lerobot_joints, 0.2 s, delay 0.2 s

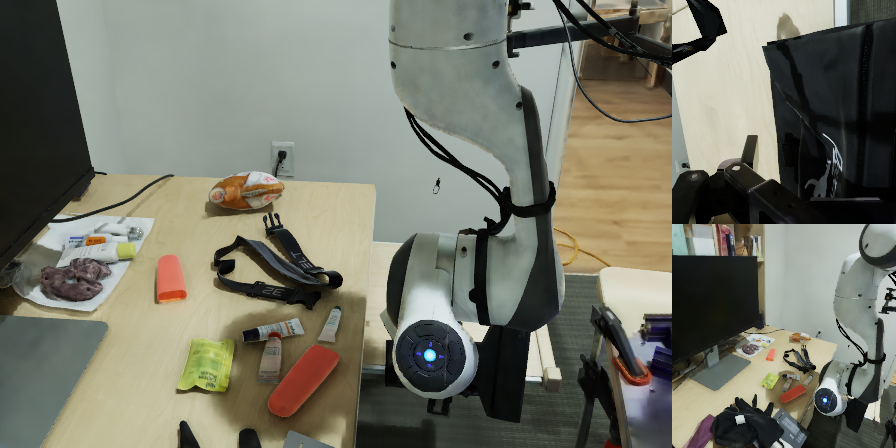R joints -20 51 4 -133 -106 127 95, 322 -229 -63, -5 -74 -67, 3 67 -74, 87. Camera 315 563 631, 18 -84 -51, -98 -21 0
{"j1.pos": -19.7, "j2.pos": 50.8, "j3.pos": 4.4, "j4.pos": -133.1, "j5.pos": -106.3, "j6.pos": 127.3, "j7.pos": 94.9, "grip.pos": 100}

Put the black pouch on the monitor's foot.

{"j1.pos": -19.9, "j2.pos": 51.9, "j3.pos": 4.2, "j4.pos": -132.4, "j5.pos": -108.4, "j6.pos": 128.6, "j7.pos": 95.8, "grip.pos": 100}
